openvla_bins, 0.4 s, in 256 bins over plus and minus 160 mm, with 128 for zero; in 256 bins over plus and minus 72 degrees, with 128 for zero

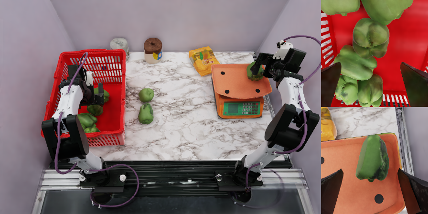R 496 -186 959, 2 -50 87, 99 10 4, 96. L -339 -14 970, -7 11 99, 99 -9 8, 101. Camera 959, 0 -49 -87

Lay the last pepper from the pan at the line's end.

130 122 157 125 128 125 223 128 128 128 128 128 128 248
